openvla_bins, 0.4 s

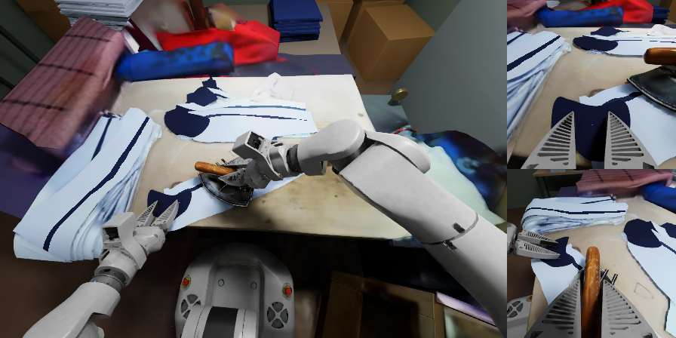R -82 11 518, -69 13 72, 30 -85 44, 35. L -287 119 562, 0 -42 91, 100 -5 -2, 55. Camera 561, -4 -44 -90

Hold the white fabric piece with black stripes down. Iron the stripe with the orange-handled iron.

164 120 121 129 137 143 0 128 128 128 128 128 128 118
